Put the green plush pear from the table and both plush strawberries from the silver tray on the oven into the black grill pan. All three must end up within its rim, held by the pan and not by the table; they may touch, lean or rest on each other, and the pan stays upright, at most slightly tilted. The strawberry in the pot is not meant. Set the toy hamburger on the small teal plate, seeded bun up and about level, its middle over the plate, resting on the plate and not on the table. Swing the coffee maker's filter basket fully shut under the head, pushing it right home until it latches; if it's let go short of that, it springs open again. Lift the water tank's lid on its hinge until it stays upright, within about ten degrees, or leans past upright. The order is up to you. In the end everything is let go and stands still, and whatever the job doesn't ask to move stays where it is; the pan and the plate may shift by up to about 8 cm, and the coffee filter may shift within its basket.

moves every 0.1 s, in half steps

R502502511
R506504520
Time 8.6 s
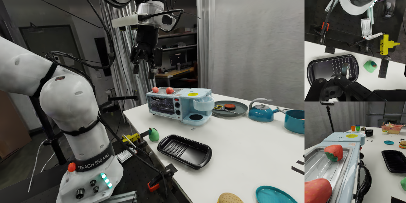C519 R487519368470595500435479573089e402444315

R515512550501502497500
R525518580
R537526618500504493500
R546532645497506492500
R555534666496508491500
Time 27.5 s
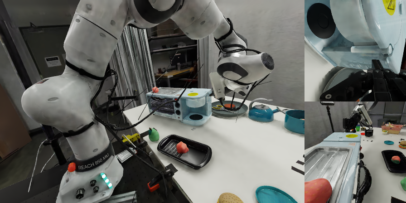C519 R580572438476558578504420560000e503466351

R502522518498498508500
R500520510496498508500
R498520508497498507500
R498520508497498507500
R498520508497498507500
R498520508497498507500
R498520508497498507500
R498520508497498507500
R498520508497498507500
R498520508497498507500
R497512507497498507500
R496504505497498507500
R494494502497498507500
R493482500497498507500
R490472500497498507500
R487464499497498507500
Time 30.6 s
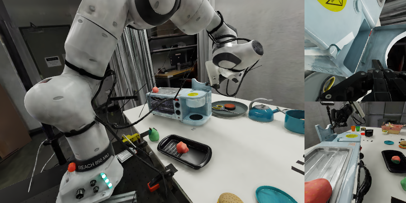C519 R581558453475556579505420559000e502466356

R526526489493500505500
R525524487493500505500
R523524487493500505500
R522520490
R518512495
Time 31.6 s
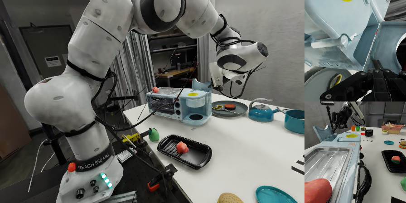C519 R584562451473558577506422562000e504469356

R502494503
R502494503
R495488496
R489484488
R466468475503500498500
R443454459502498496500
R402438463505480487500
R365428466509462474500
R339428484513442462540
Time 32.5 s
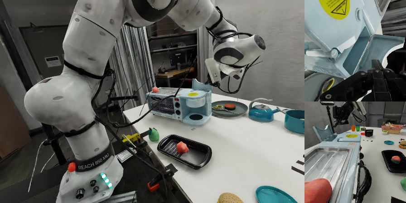C519 R576554451469558575494420559002e499462355

R326436498516430453540
R327454509514422447540
R335472518515418444540
R347488525515416441540
R359498531516414443540
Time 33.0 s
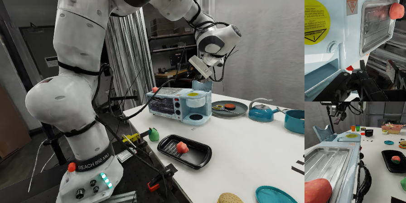C519 R551544459456563563445425536044e489453357

R367506533516414443540
R374508535518414442540
R378510538518414442531
R383510539518414442522
R385510545519416439513
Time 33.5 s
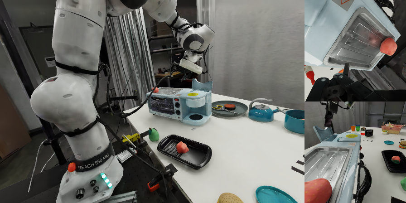C519 R530544471450574545415448491086e484451363

R386510549520416438505
R381508552520418440500
R378510552519422443500
R392512540515434451500
R407512530512446460500
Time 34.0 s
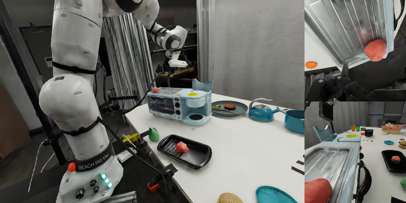C519 R509543486458585532418479447088e477449369

R436514510508462473500
R459514497505474479500
R480514482505484487500
R490514475505488489500
R494514473503490491500
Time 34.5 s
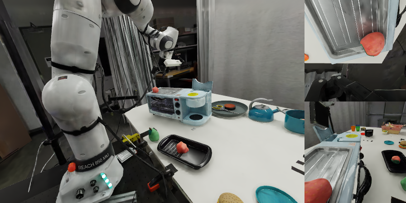C519 R503543490461587530423486438088e474448371

R492514471502492492500
R492514471502492492500
R491512472503492493500
R491512472501494494500
R489514474
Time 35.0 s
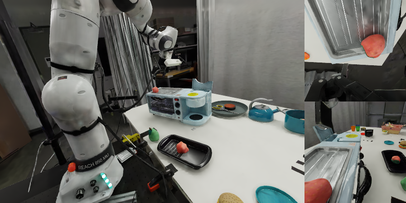C519 R503543489463588530424490436088e473447370

R488514479
R489512488
R493508497
R497502502
R499500506
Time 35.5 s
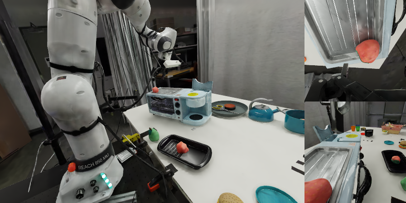C519 R502545486463589529424490435088e472446369

R502498506
R500498507
R500498507
R500498507
R500498507
R502498506
R502498506
R502498506
R502500506
R501500504
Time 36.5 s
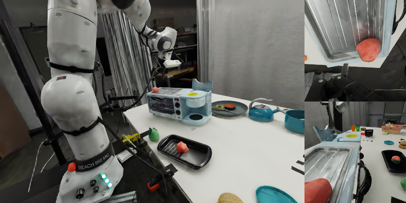C519 R502545487463588529424490436088e472446369

hold
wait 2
R496510505
R492518506
R483540511
R476560519
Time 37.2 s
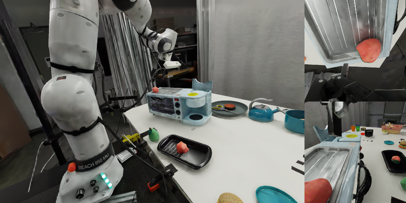C519 R501547488462588529424489435088e473447370

R468582524
R460596527
R463592520
R467580513
R478558503497500495500
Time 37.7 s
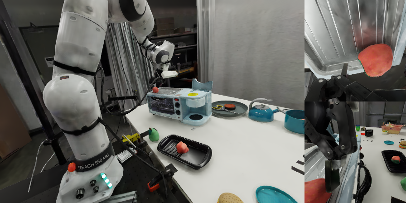C519 R494562493460587530425488435088e477453376

R488542496495500493500
R494524492497500492500
R500514490497500492500
R501510487497500492500
R501508487497500492500
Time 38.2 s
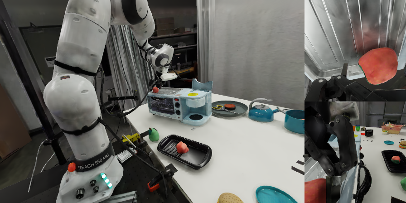C519 R493565494460586531425488436088e478454377

R501508487497500492500
R500508486497498492500
R500506486495498493460
R499502488497500495460
R500498490498502497460
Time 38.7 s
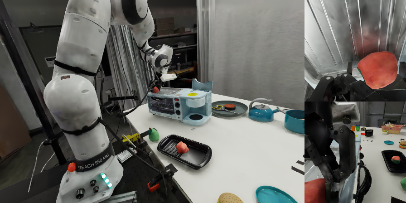C519 R493566494462587529425489435071e478454377

R502496492498502497460
R502494492499502498460
R501496494497502499460
R501500497498502501460
R500502500498500501460
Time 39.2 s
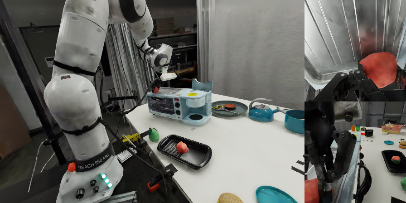C519 R493566493463588529424490436046e476453376

R498502501500500500460
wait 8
R502490499
R505482497
R515454490
R522428483
R528414459
R528410438
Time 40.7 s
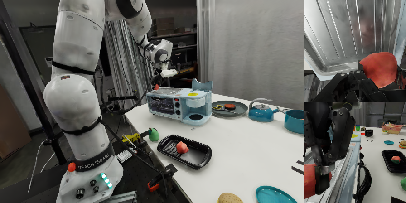C519 R496558491465589530424492436046e474450373

R523430402496498501490
R513452374494498499490
R504476342492496496490
R499488321490494492490
R499500307487494487490
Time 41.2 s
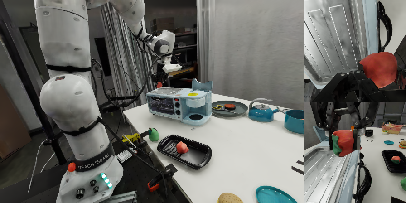C519 R502553470470592525423492437046e464441363

R498508303487494485490
R496520304486494483490
R495532309486494480490
R499550319488494479490
R506564324487494475490
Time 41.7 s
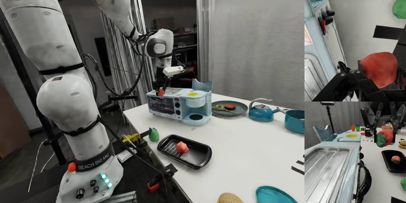C519 R503559436480597515422493438046e448434352

R508578332486492476490
R511584335486492476490
R511588340487492477490
R514588343488492479490
R514594350489492481490
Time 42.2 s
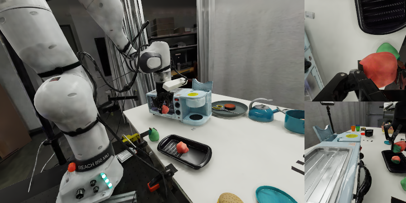C519 R504577407494600505422498437046e443433348

R515598356489494483490
R513614384493494490490
R511630413497494495490
R506634452
R503636483502500506490
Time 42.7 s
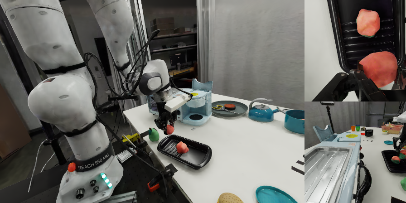C519 R506595386503600499425502434046e455435350

R502620503504504509490
R508604512503504508490
R514580517502502506490
R517562518
R519544514
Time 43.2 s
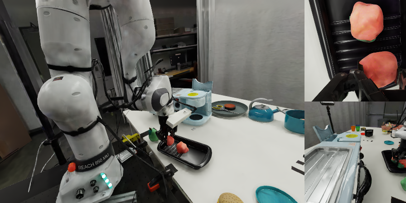C519 R504609386500600501424501435046e475443356

R520534511
R517528508
R515526504
R511524502
R510524500
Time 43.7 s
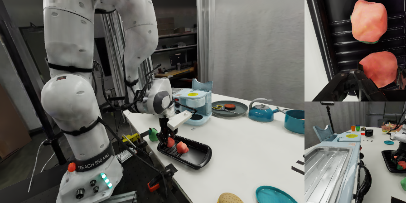C519 R504612386500600501424501435046e477445359

R511522502
R512520504
R513516505
R515514504
R515514504
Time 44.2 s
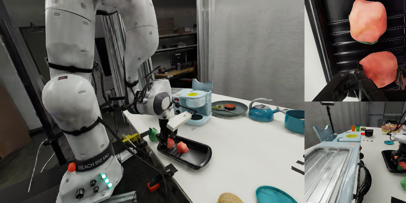C519 R504613386500600501424501435046e478446360

R515514504
R512514504
R509510503
R504508502
R501504502
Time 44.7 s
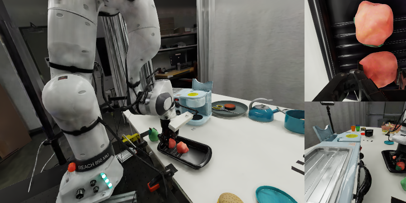C519 R506614387500600501424501435046e479447361

R500504500
R500504500
R499504498498500501521
R499504498498500501521
R499504498498500501521
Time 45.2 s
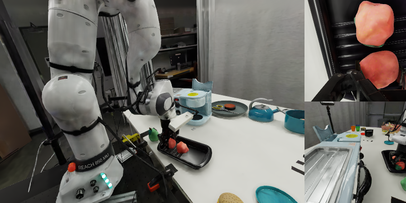C519 R506615387500600501424500435058e480447361

R499502498498500501514
R499488498500500500505
R500476500
R498442501
R499412498
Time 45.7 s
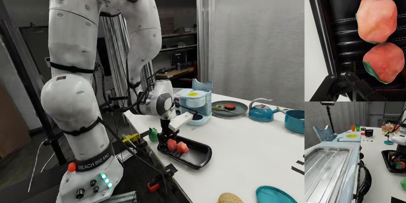C519 R505614389498600502424500435067e479447360

R490388500498506497522
R481376496495508496522
R448386506492526496518
R420402518491544497509
R404420529491560497500
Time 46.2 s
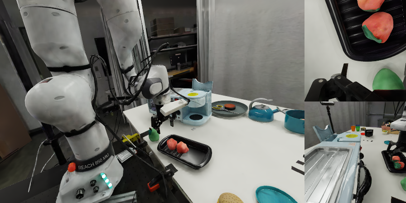C519 R500598399498600504414501449088e461437353

R400430535491574497500
R411442532491568497500
R425448525493558497500
R447460507493540497500
R465470495493528497500
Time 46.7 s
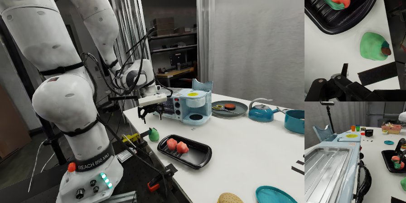C519 R485589411499600503402500483088e444434353

R482480481493516497500
R490486475494510499500
R495490472496506498500
R495492472496504498500
R495492472
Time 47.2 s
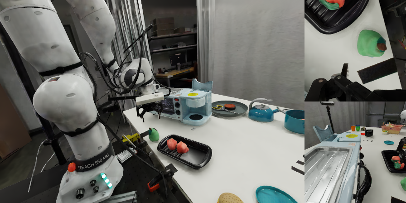C519 R484588411499600503401500488088e441434352

R495492472
R497492475
R499492481
R500492490
R502496496
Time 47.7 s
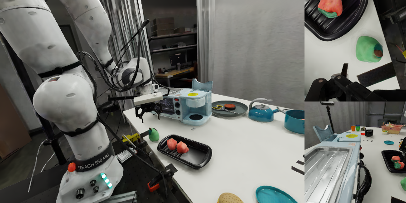C519 R483587408501600501401501489088e437433351

hold
hold
R499504503
R499504503
R499504503
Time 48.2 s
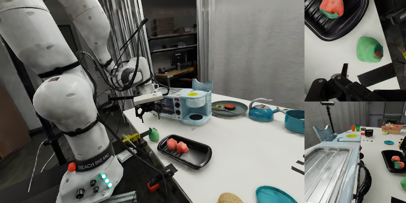C519 R483587407502600501401502488088e435433351

R499504503
R499504503
R499504503
R499504503
R501502504
R501502504
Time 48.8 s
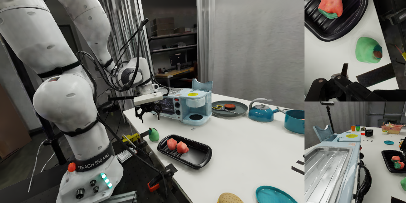C519 R483587407501600500401501488088e436433351

R503500505
R503500505
R505498507
R503498505
R502500503
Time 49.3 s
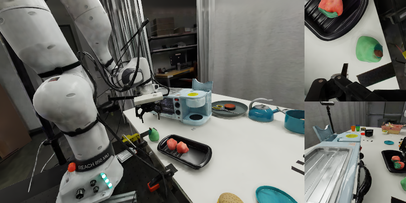C519 R483587408500600501401501488088e437433351

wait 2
R501510502500496500500
R501518502500494500500
R502544503500490500500
R505570507500490500500
R500594507
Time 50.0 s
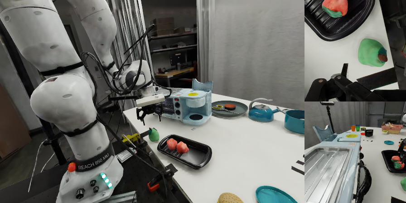C519 R485592407502600499402502482088e445435354

R491612511e705556551
R486610515505504507500e686564559
R483608511505506507500e655570571
R480594509505506507500e615564572
R477576509502504506500
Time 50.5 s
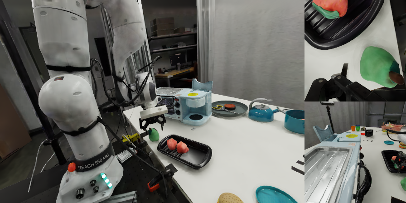C519 R485607406501600500402501481088e469442360

R481544515
R485518520
R487502521
R490496517
R489494512
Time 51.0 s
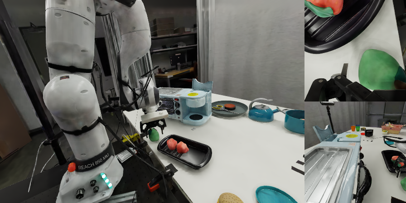C519 R484612407499600499402499481088e474446366

R488494511
R490494510503504498460
R492496506502502499460
R495496503502502499460
R498496501500500500460
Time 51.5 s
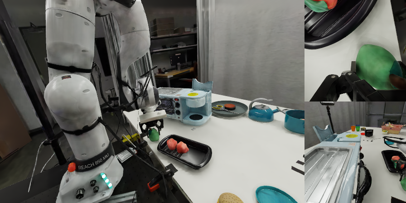C519 R483611408500600501402500483061e473446366

R502496499500500500460
R502496496500500500460
R502496496500500500460
R502496496500500500460
R502496496500500500460
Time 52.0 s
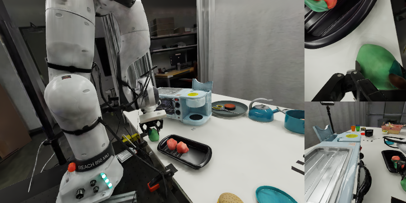C519 R483611408500600501402500483053e473446366

R502498496
R501498497
hold
R498498497
R498498497
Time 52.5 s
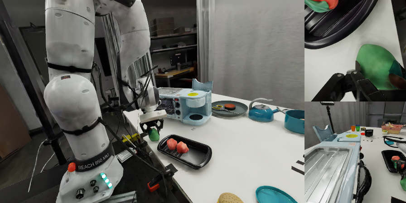C519 R483611408500600501401500483053e474446366

R498500497
hold
hold
hold
hold
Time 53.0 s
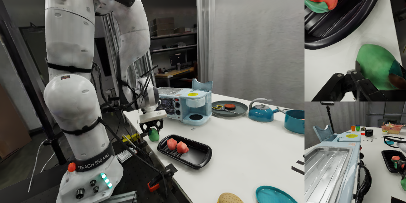C519 R483611408500600501402500483053e473445366

hold
R500490500
R500480500
R502452499
R504426495
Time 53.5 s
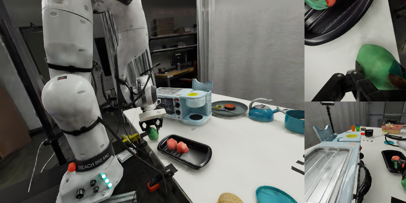C519 R482608410498600502401498483053e471443363

R511404485
R518392473497498495490
R537404451495498493490e303446460
R552414438494496492490e318460467
R581432416497496492490e363474470
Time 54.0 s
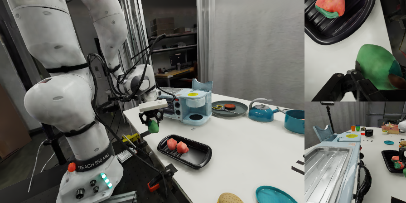C519 R486595405497600501401498484053e452435355

R604446404500496493490
R619466394499496496490
R626484390
R628496390
R631504394
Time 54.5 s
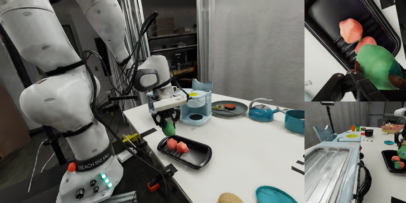C519 R508589383502600500401502483053e445433350

R626510409
R621518422502498506490
R603540442502498506490
R589560456503498508490
R564586480505500507490
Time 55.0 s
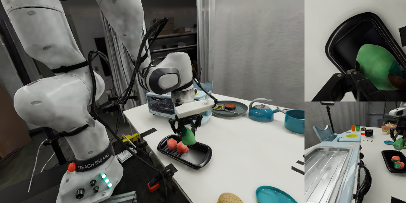C519 R525591365502600498402501481053e458435345

R550606499505502504490
R535608515507504503490
R525602522507504503490
R521582527505504504490
R523564526
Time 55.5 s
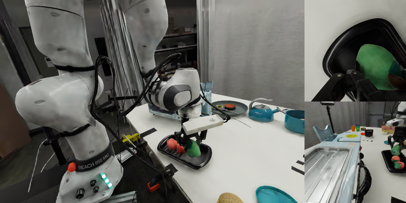C519 R527605363500600500402500481053e477442341

R523548523
R524536520
R519532516
R517530515
R513530513
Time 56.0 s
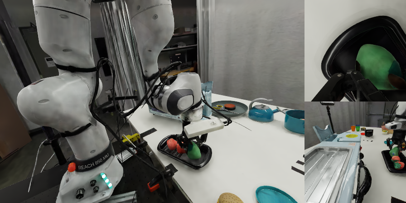C519 R528608364499600500402499481053e481444342

R512530514
R512528514
R513526515
R515522514
R515520514
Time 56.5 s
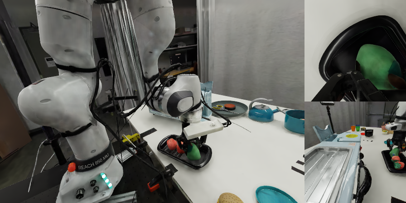C519 R527609364499600500402499481053e483445342

R516520513
R516520513
R513518513
R508516509
R506510505
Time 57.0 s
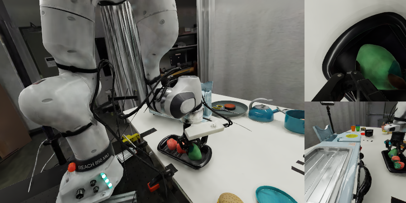C519 R529611365500600500402500482053e485447343

R502506503
hold
hold
hold
R498502501500500500522
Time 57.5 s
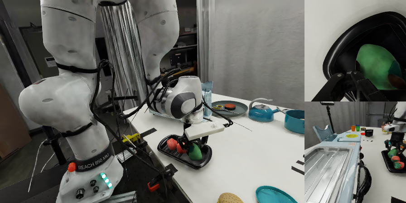C519 R529612365500600500402500482053e486447343

R498502501500500500522
R498502501500500500522
R499500498500500500515
R499488498500500500506
R501474497
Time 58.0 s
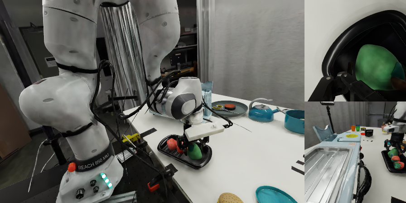C519 R529612366500600501402500483075e486447343

R501444497
R498412497
R494378487
R489352476
R479358456493500500513
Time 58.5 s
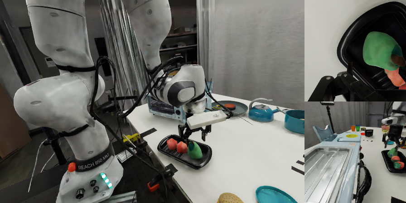C519 R534599370500600504401501485077e476441341

R474374438493504500513
R471410408491526501510
R473440386492546503500
R476466376495564503500
R478480379496578505500
